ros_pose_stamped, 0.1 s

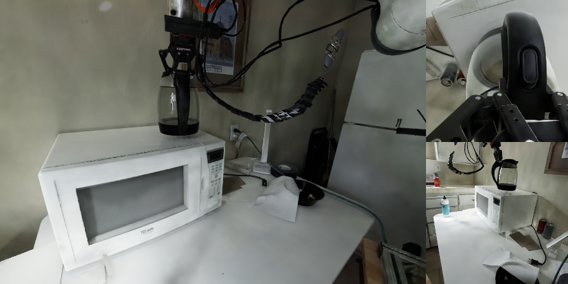R 711 55 515, 27 -17 -95, 54 84 0, 39. Camera 256 465 501, 58 -76 -29, -78 -62 4
pose: {position: {x: 0.7113, y: 0.0552, z: 0.5145}, orientation: {x: 0.280, y: 0.946, z: -0.044, w: 0.154}}
gripper: {position: 0.0387}

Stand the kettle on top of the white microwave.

pose: {position: {x: 0.7091, y: 0.0548, z: 0.5057}, orientation: {x: 0.282, y: 0.946, z: -0.045, w: 0.155}}
gripper: {position: 0.0005}
